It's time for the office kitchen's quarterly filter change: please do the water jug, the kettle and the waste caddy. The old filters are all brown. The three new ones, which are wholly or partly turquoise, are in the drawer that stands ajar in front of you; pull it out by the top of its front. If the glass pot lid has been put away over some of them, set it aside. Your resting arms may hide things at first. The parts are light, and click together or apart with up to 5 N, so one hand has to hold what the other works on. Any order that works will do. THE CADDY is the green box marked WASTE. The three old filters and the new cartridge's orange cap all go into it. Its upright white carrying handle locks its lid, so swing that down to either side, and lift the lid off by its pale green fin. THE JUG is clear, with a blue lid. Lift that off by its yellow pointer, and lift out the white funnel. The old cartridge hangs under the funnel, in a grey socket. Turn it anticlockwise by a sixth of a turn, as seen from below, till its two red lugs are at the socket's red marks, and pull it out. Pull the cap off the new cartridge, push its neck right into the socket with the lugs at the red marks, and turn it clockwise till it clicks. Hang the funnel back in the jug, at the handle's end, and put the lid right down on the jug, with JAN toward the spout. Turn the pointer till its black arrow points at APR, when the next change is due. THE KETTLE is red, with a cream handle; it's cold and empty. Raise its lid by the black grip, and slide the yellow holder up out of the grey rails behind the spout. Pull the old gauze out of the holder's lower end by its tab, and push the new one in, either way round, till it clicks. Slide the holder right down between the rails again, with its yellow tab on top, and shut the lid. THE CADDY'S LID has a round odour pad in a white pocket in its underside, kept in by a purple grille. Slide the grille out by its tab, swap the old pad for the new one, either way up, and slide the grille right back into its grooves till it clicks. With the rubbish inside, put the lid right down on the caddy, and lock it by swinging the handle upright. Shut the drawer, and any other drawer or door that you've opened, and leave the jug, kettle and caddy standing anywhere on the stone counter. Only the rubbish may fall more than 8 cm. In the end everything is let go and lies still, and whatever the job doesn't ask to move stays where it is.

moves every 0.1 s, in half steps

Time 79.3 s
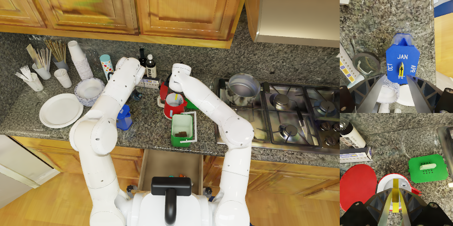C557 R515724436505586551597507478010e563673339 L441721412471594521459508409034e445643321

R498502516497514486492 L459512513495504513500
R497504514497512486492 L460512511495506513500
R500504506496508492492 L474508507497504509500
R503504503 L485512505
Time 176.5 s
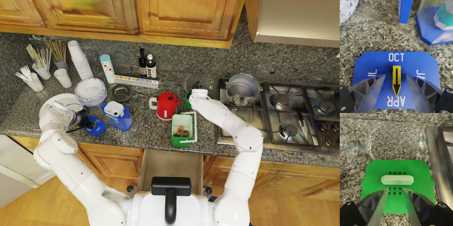C557 R549764449513579561599493489030e582690339 L388776409525591535581500442028e404672322

R501504503501502498540 L500500500500500500465
R501506503500500500540 L500500500500500500479
R505506504500502500522 L500500500500500500489
R505508504500502500510 L500500500500500500489
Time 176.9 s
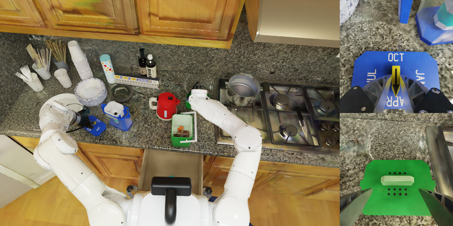C557 R549765450513578561599492488077e581691339 L388776409525591535581500442012e404672322

R503506503 L500500500500500500489
R502508505
R504510508501502498500
R505516510
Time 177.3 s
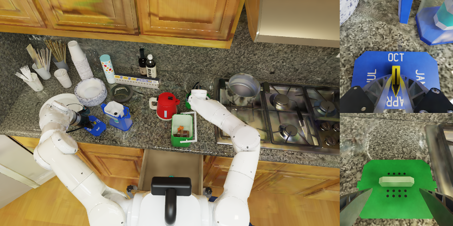C557 R549767451514578561599492488078e580692340 L388776409525591535581500442012e404672322

R503518514
R505518515
R506516513
R504512508
